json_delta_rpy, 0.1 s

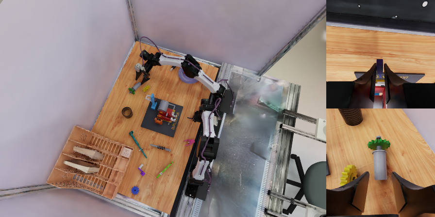R 586 -220 60, 34 87 -35, 93 -36 0, 49. L 119 -85 44, 0 1 -100, -10 99 1, 12. Camera 214 303 1349, 10 -28 -95, -94 -34 0

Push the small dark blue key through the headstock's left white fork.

{"left": {"position": {"x": -0.7, "y": -0.6, "z": -3.2}, "rotation": {"roll": 0.0, "pitch": 0.0, "yaw": -0.5}, "grip": 0.00}}
